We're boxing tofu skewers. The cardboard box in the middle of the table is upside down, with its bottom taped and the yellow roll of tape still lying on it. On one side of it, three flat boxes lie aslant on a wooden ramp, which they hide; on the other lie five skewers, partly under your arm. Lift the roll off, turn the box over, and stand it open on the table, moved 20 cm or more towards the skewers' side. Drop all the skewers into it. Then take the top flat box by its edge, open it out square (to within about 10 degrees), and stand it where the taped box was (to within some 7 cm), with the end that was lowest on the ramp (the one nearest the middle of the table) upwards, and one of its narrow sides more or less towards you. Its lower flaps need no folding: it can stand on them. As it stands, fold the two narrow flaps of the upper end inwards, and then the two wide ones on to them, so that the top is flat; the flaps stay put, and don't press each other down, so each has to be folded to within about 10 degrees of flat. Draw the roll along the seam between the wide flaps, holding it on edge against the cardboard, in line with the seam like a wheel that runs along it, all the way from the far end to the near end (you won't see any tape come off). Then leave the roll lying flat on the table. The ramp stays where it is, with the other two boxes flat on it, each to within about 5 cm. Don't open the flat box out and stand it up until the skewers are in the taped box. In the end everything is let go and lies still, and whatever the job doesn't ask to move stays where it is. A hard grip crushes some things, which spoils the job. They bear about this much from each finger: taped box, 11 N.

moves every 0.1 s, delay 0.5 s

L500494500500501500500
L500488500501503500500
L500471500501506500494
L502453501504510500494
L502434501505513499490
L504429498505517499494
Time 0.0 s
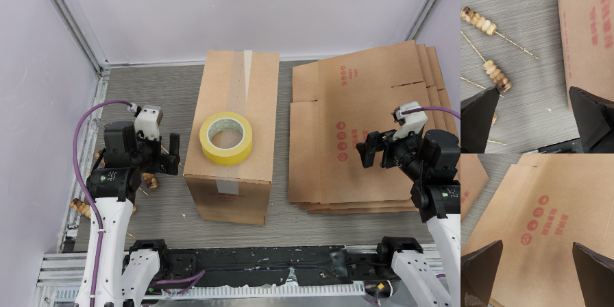C562 R586689357477540589597499526084 L449692353519565574598496479084

L507430494503519499490
L511433491502521499493
L521439485501522498489
L528443481501523498493
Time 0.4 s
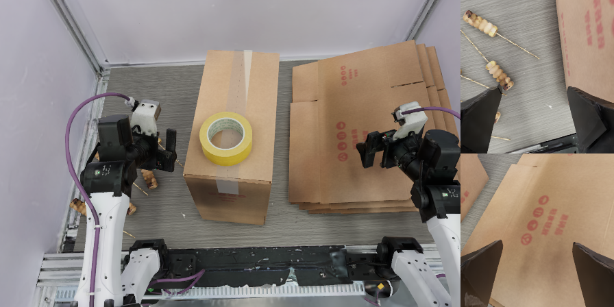C562 R586689357477540589597499526084 L448685353521565573597497476078

L540453477500523497490
L550460475500522497494
L556475479499520497494
L552484485499515497500
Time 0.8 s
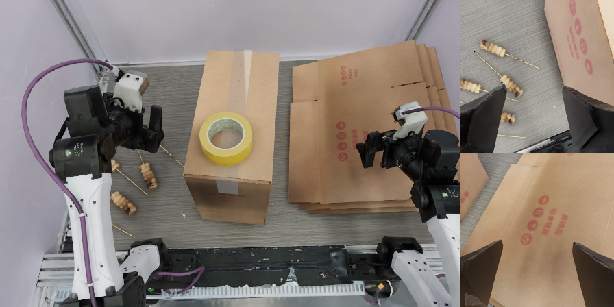C562 R586689357477540589597499526084 L447664355528560575594499465068

L540492492498509498500
L531495500499504498500
L524495505
L520494507502499498500
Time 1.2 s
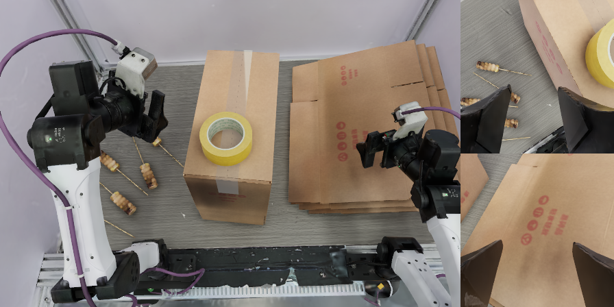C562 R586689357477540589597499526084 L456646352543557570585501447056

L517493509503499497500
L514494511503499497500
L511495511503499497500
L511496510503499498500
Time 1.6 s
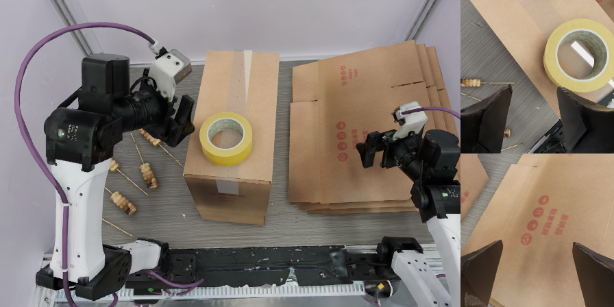C562 R586689357477540589597499526084 L472643347556558559573500431054

L512496509502500498500
L512496508502500498500
L512496509502500497500
L510494508503499497500
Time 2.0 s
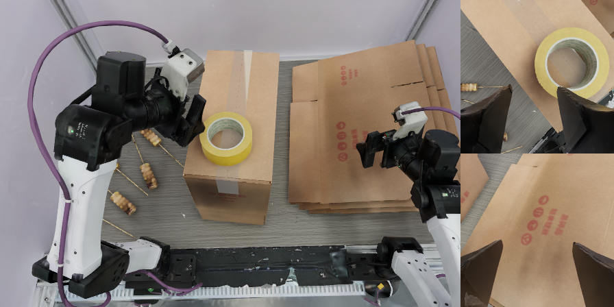C562 R586689357477540589597499526084 L478643347557558558572500430054

L507494507503499497500
L505495506502499497500
L503495506502499498500
L503495505502499498500
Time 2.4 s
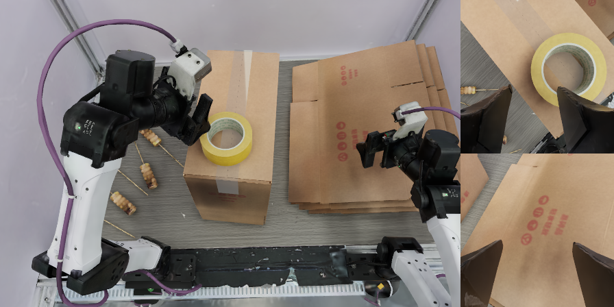C562 R586689357477540589597499526084 L481644348557559557571500429054

L503495505502499498500
L503495505
L503496504
L502498502
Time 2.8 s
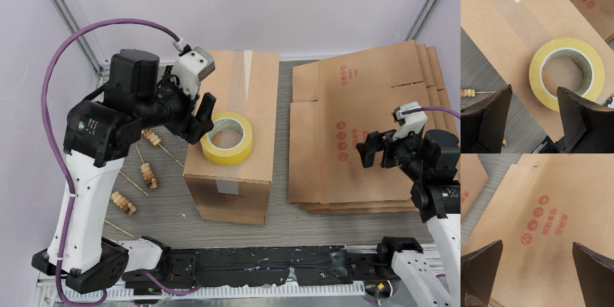C562 R586689357477540589597499526084 L482644349558558558571500429054

hold
hold
hold
hold
hold
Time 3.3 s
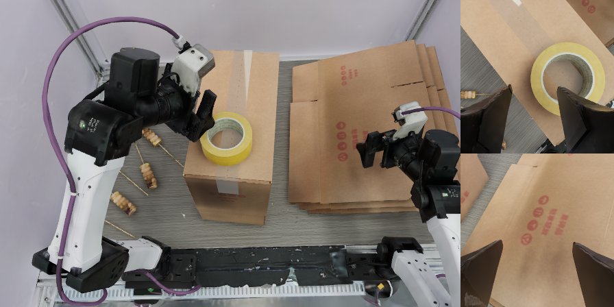C562 R586689357477540589597499526084 L482643350558556559571500430054

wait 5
L503504500
L506509501
L510517503
L512522506
L511522510
L510518512502499498500
L506509511503498498500
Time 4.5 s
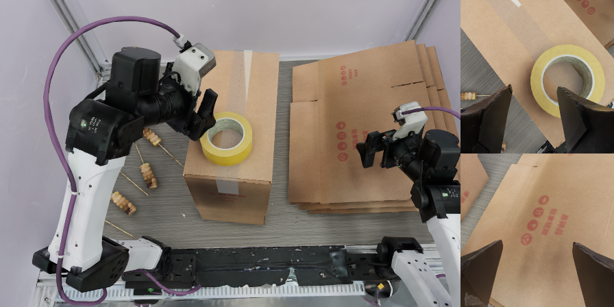C562 R586689357477540589597499526084 L483643350558556559571500430054

L506506510504499498500
L505504508503499498500
L504506506503499498500
L503506506
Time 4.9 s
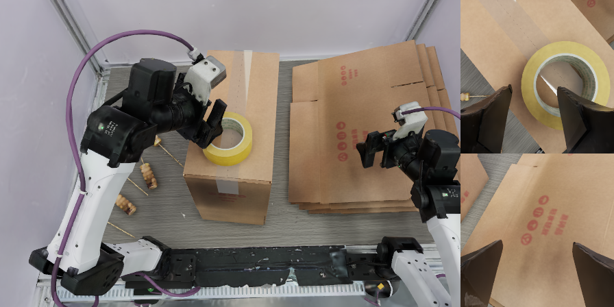C562 R586689357477540589597499526084 L486650350558558557570499429054

L503506505
L503505505
L503505505
L503505504
